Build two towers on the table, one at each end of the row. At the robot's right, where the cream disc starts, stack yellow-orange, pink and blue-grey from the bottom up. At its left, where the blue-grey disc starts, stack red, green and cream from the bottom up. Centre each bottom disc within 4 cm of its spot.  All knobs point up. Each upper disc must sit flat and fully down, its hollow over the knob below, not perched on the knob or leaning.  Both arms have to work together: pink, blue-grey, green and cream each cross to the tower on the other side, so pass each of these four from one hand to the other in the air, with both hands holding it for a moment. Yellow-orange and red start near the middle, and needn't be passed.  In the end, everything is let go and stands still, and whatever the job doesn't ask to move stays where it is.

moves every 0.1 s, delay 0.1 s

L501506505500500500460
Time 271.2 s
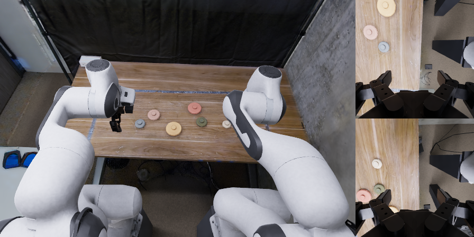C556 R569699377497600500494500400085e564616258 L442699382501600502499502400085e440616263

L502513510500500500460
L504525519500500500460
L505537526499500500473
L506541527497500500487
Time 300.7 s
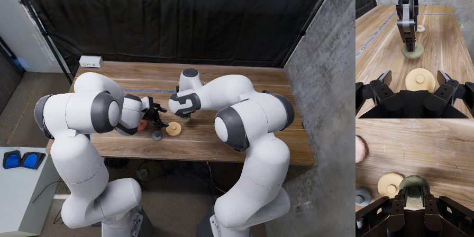C556 R513750426499600501599501516026e553620337 L495749420583553515515503401084e434620342

R488492491 L520511505499498487500
R491493492 L519511506499498488500
R491493493 L521510505499498489500
R493493493 L516511503498499492500
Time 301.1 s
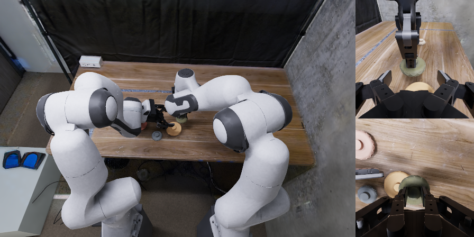C556 R510750425499600501598501519026e552620336 L501748421590541517518502402084e432624347

R493494493 L513512502498499495500
R494495493 L511512502498499498500
R494495493 L510511502
R495495494 L510512501
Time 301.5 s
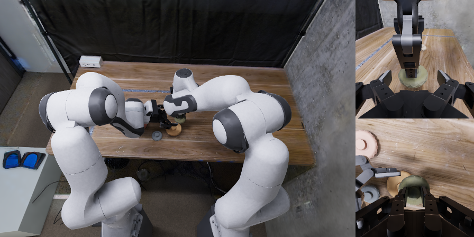C556 R508749424499600501598501519026e551620336 L505748422591537518518502402084e431626349

R495495494 L510513500
R495495494 L510514500
R495496494 L509516500
R496496494 L506517500498500502500
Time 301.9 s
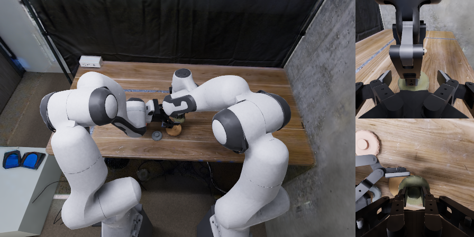C556 R507749424499600501598501519026e551620336 L508747423592535518519502402084e432626350

R497496494 L504517499498500502500
R498496495 L502518499497500503500
R499496495 L501517499497500503500
R499496496 L501517499497500503500
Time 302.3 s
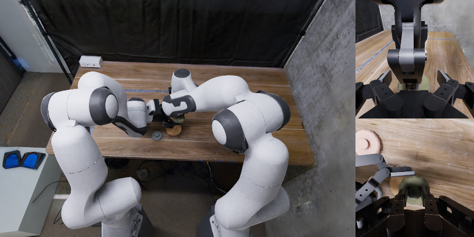C556 R506749423500600500598500519026e551620336 L508748423592535518519502402084e432627351

R500497497 L501515499498500502500
R501497498 L501511499
R503498499 L500506500
R503498499 L499502501
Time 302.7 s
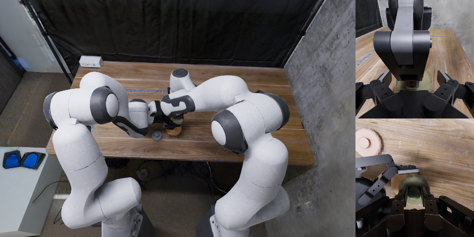C556 R506749423500600499598500518026e550620336 L509752423591537517519500402084e432629352

R503498499 L498499501
R501498499 L498498500
R501499498 L498498499
L499498498
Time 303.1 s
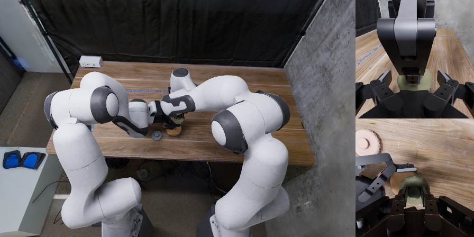C556 R506748423501600500598499518026e550620336 L509752423591537518519500402084e431629353

L499498498
R501501498 L499498498
L499498498
L499498498
L499498498
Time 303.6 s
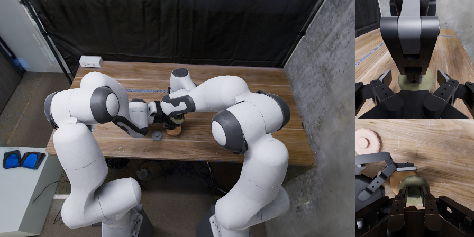C556 R506748423501600499598499518026e550620335 L509752423591537518519500402084e432629353

L499498498
L500498498
L500498498
L500498498
L499498498
L499498498
L499499497
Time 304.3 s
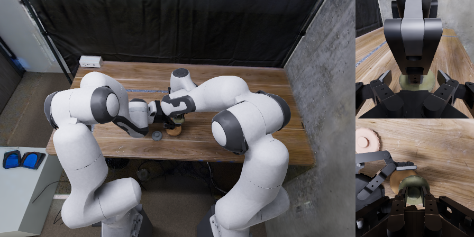C556 R507748423501600499598499518026e551620335 L509752423591537518519501402084e432629353

L499500497
L500500497
L500500498
hold
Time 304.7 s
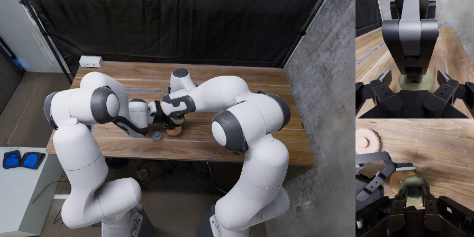C556 R506748423501600500598499518026e551620335 L509752423591538518519500402084e432629352

hold
hold
hold
L500500500499500500460
L500500500499500500460
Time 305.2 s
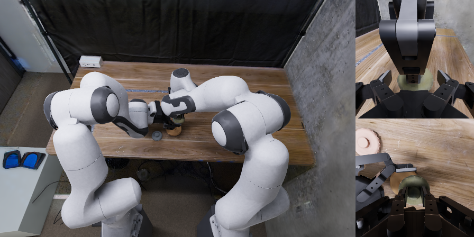C556 R506748423501600500598499518026e551620335 L509752423591537517518500402084e432629352

L500500500499500500460
L500499500499500500460
L500499501499500500460
L500499501499500500460
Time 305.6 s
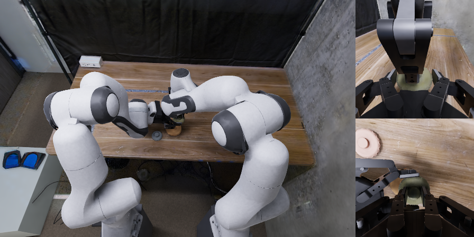C556 R507748423501600500598499518026e551620335 L509752422591537517518500402064e432629352

L500499501499500500460
hold
hold
hold
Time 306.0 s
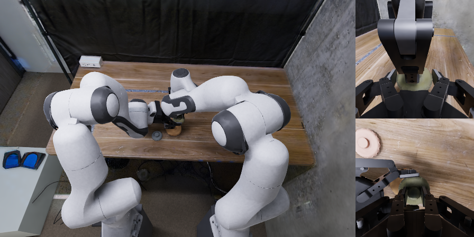C556 R506748423501600500598499518026e551620335 L509752422591538517518500402064e432629352

hold
hold
hold
hold
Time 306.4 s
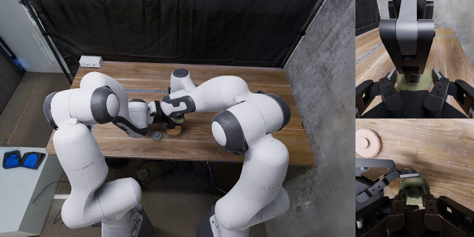C556 R506748423501600500598499518026e551620335 L508752422591538516518499402064e432629352

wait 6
R500500500500500501518
R500500500500500501518 L500499500
R500498500500500501518
R500496500500500501512
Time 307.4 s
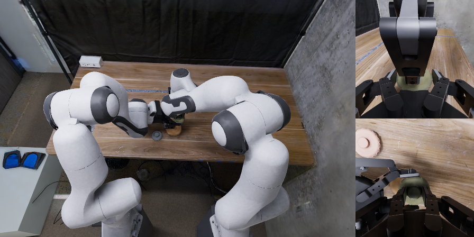C556 R507748423501600500598499518043e551620335 L508751423591538517518500402064e432628352

R499488500 L500503499
R498481499 L500505498
R502478499 L500508498
R505476499 L500510498
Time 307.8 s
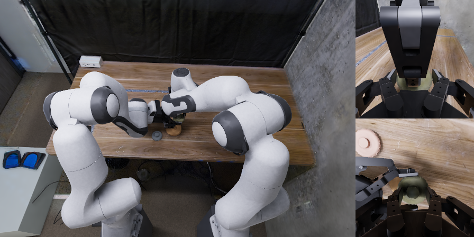C556 R507746423501600500598499519043e551619334 L508751423591538517518500402064e432628352

R519483499 L494511499
R532490499 L487511500
R528496498 L488510499
R533500497 L481509500500499499490
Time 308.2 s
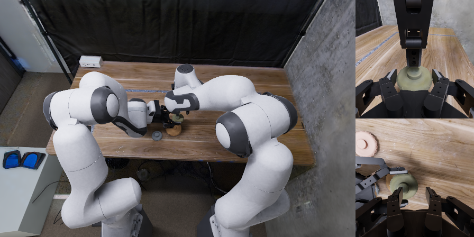C556 R514743424501600500598499519043e553617332 L506752423591538517518500402064e431628352

R534503497 L475508500500498499490
R538504498 L469508500
R542505499 L460508500500498499490
R544506499 L455507500500497499490
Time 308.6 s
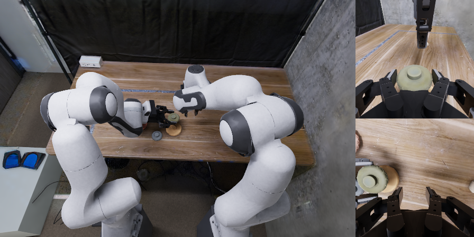C556 R526746424501600499598499519043e556617332 L498753425590539518520501402064e429628352

R543506499 L453506499499497499490
R542506499 L453506498499497499490
R542506500 L454505497
R541506500 L455504497499498499490
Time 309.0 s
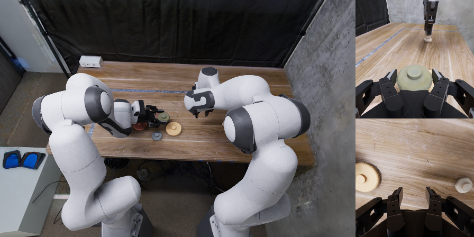C556 R541749425501600498598499519043e560617332 L484754426590538521522500403064e424629351

R542506501 L455504498500497499490
R542507502 L454505500500497499490
R541508502 L455506501
R541511503 L457507502500498499490
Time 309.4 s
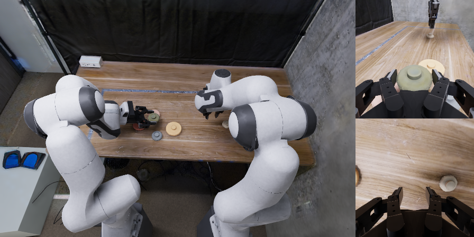C556 R556751425501600499598499519043e563617333 L470755426589539523525501403064e420629349

R541513504 L459509503
R539516505 L463511504499498498490
R526513506 L475512503499498498490
R521514506 L481516503500498497490
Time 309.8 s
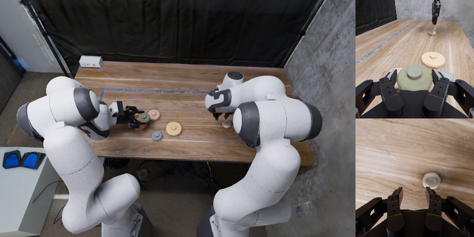C556 R569754424501600499598499519043e567617334 L457755426588540525527501404064e417629348

R517513507 L486519503
R516513508 L488521502
R516512508 L488522503
R513510509 L490520503
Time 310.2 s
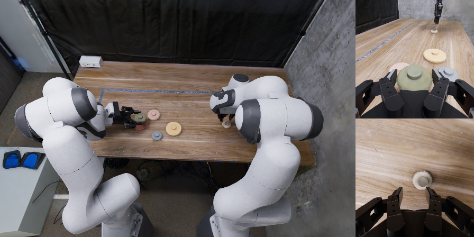C556 R575758424501600499598499519043e569619336 L453757426588540526528500404064e415630349

R509510509 L493520503
R505510510 L496519502
R503511510 L498519501
R503512510 L498520501
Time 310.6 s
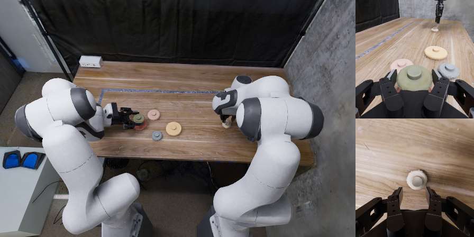C556 R578760424501600499598500519043e570620338 L452759427588539526528499404064e413632350

R503512510 L498520501
R504512511 L497521501
R503509511 L498519501
R502507511 L498517501
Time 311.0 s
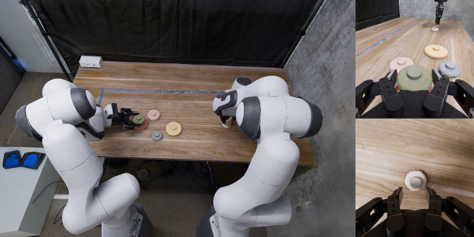C556 R579763424501600499598500519043e570621339 L452761427589539525528498404064e413634351

R501504510 L499515500
R500503510 L499514500
R500502510 L499513500
R500502510 L498512500
